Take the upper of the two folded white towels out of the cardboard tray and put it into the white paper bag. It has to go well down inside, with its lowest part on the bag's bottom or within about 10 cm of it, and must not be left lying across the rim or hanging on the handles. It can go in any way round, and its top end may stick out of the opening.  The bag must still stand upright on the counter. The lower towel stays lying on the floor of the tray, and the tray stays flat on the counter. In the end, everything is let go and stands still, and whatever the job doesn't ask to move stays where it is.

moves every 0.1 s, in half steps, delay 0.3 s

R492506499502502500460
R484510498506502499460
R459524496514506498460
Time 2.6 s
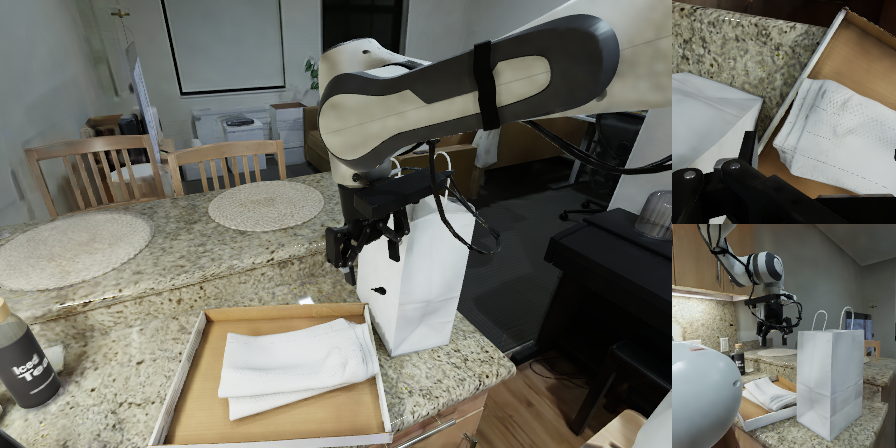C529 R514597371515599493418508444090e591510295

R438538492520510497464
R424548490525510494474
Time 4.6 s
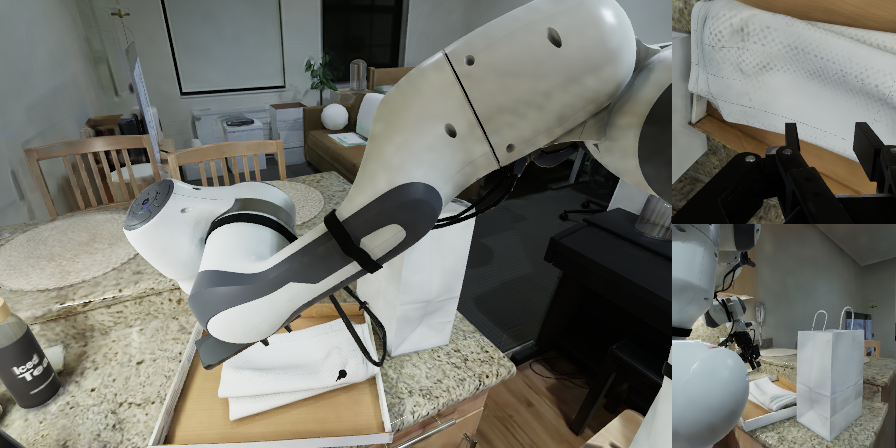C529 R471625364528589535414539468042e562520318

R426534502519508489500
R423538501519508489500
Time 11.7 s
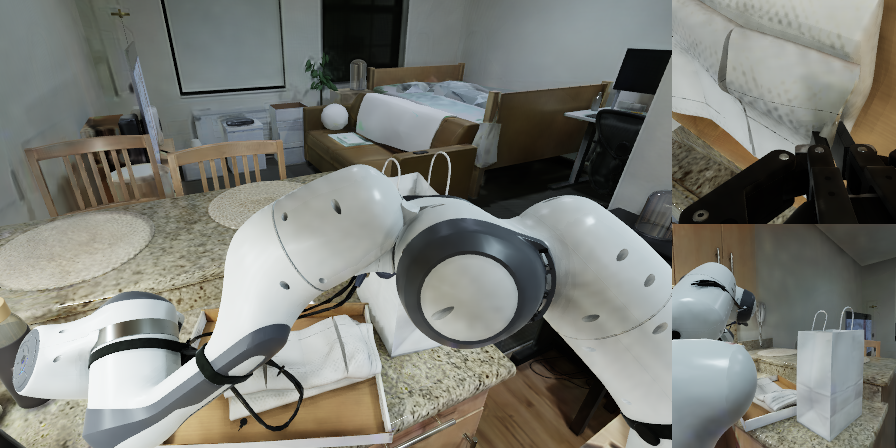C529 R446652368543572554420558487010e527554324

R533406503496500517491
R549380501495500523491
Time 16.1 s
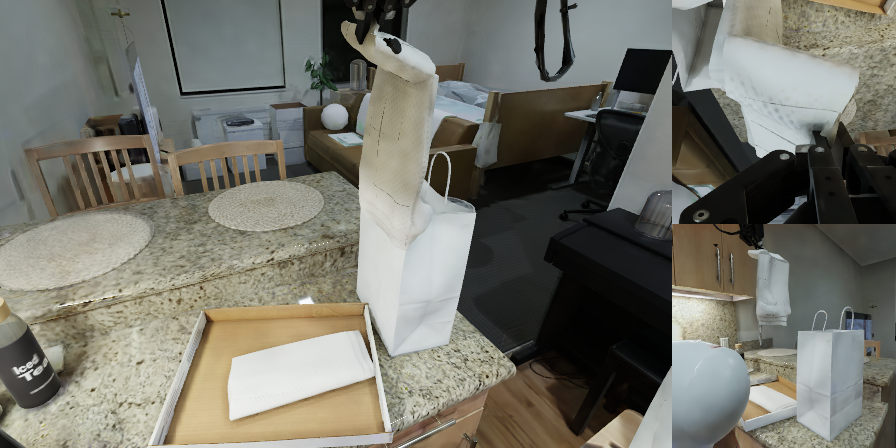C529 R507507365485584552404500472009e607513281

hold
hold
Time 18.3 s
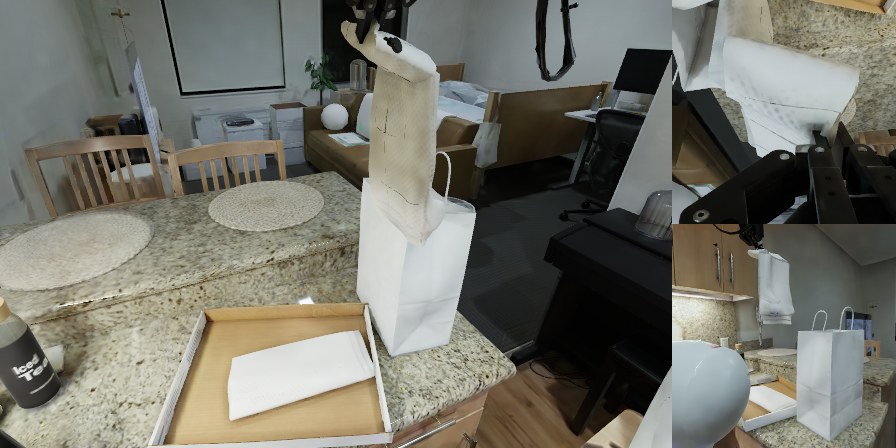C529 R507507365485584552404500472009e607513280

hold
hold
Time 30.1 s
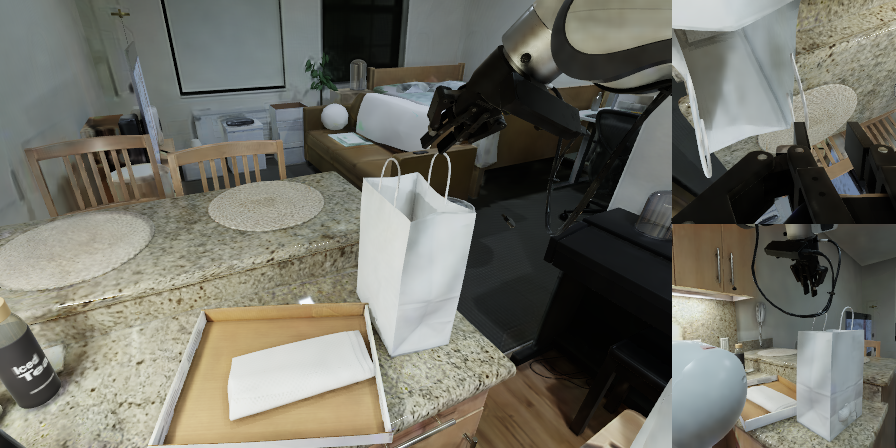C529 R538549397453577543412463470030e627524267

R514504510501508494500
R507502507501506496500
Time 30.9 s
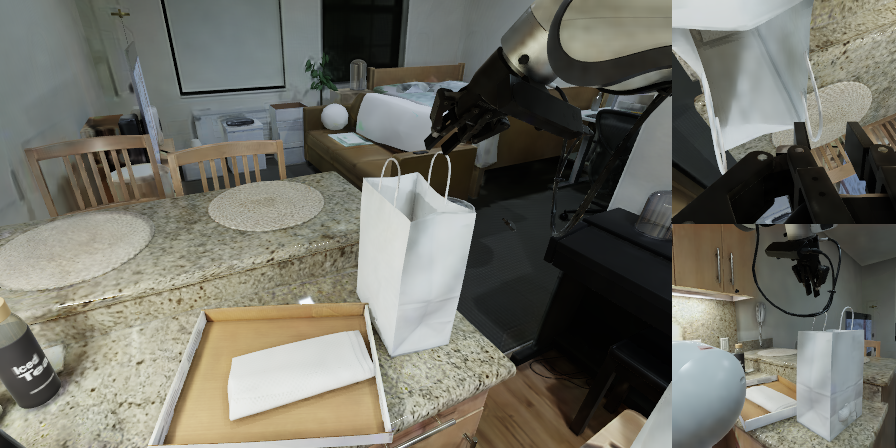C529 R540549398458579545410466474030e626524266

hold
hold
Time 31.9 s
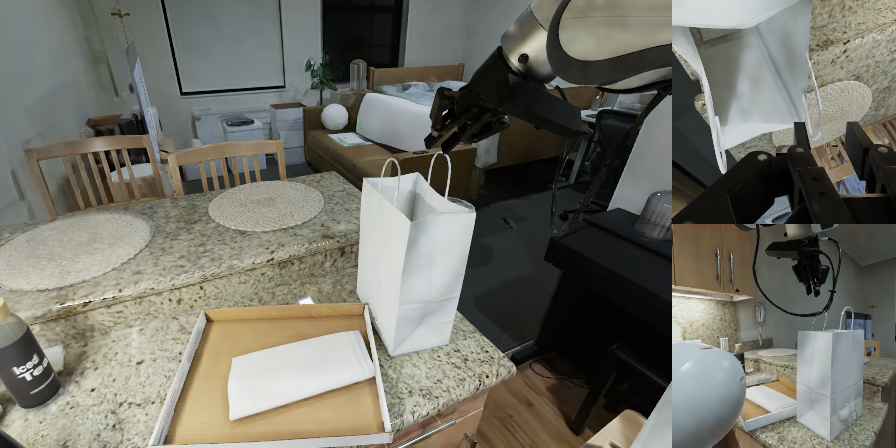C529 R540549398458579545410466474030e626524266

hold
hold
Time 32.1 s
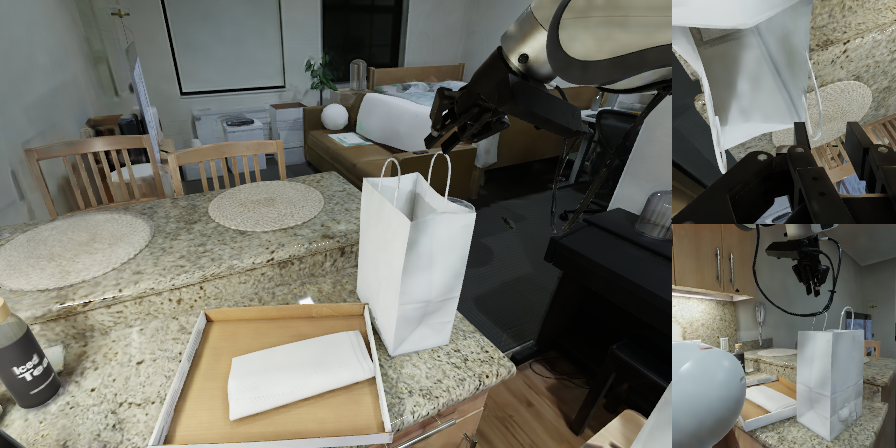C529 R540549398458579545410466474030e626524266

done
